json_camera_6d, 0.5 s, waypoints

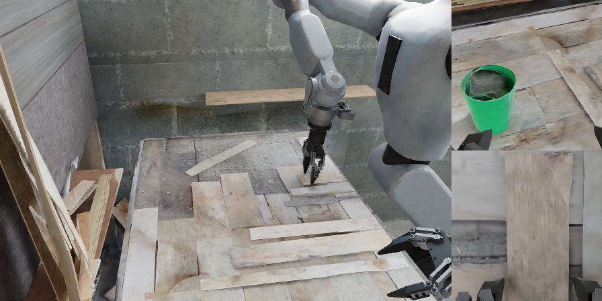R 263 82 1135, -6 88 48, 14 48 -86, 63. L 275 211 618, -80 42 43, 18 -51 84, 90. Camera 639, 1 -87 -49
{"right": {"position": [0.263, 0.082, 1.135], "rotation": [0.988, -0.014, 0.156, 0.143, 0.482, -0.864], "gripper": 0.063}, "left": {"position": [0.275, 0.211, 0.618], "rotation": [-0.568, -0.754, -0.329, 0.183, -0.506, 0.843], "gripper": 0.090}}

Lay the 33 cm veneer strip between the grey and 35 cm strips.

{"right": {"position": [0.222, 0.025, 1.131], "rotation": [0.972, -0.061, 0.225, 0.226, 0.479, -0.848], "gripper": 0.062}, "left": {"position": [0.275, 0.211, 0.618], "rotation": [-0.569, -0.754, -0.328, 0.184, -0.506, 0.843], "gripper": 0.090}}
